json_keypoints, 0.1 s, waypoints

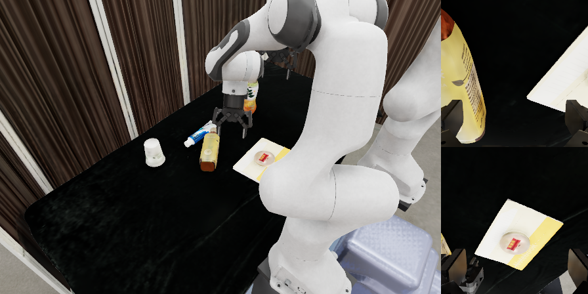R 454 -170 239, -27 34 -90, -79 -61 1, 85. L 442 68 92, -29 35 -89, -78 -62 1, 85. Camera -100 618 789, 53 -48 -70, -68 -74 0
{"right": {"points": [486.7, -210.7, 347.4, 495.7, -137.7, 239.1, 412.5, -201.8, 239.8]}, "left": {"points": [476.6, 26.5, 199.5, 401.2, 35.8, 92.9, 483.6, 100.8, 91.9]}}

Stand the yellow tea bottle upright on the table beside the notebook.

{"right": {"points": [486.6, -211.1, 347.2, 495.9, -137.8, 239.1, 412.4, -201.5, 239.7]}, "left": {"points": [562.6, 44.4, 210.2, 472.4, 67.6, 118.1, 550.9, 137.4, 118.6]}}
